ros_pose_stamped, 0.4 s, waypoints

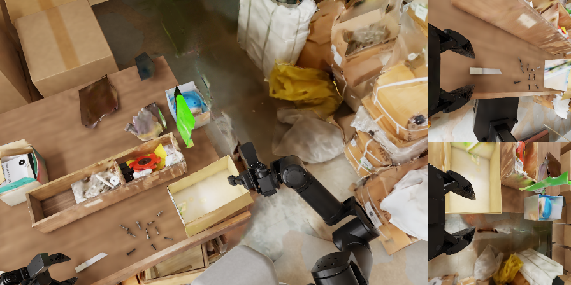R 496 -246 923, 53 3 -84, 6 -100 0, 73. L 433 452 836, 8 -56 -82, -99 -15 0, 70. Camera 71 53 2140, 43 -19 -88, -41 -91 0
right_pose: {position: {x: 0.4964, y: -0.2463, z: 0.9234}, orientation: {x: -0.960, y: -0.031, z: -0.278, w: 0.007}}
right_gripper: {position: 0.0727}
left_pose: {position: {x: 0.4334, y: 0.4516, z: 0.8363}, orientation: {x: 0.723, y: -0.623, z: 0.226, w: 0.195}}
left_gripper: {position: 0.0702}

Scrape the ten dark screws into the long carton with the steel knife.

right_pose: {position: {x: 0.5007, y: -0.2451, z: 0.9064}, orientation: {x: -0.960, y: -0.030, z: -0.280, w: 0.011}}
right_gripper: {position: 0.0605}
left_pose: {position: {x: 0.4334, y: 0.4516, z: 0.8107}, orientation: {x: 0.727, y: -0.619, z: 0.228, w: 0.192}}
left_gripper: {position: 0.0362}
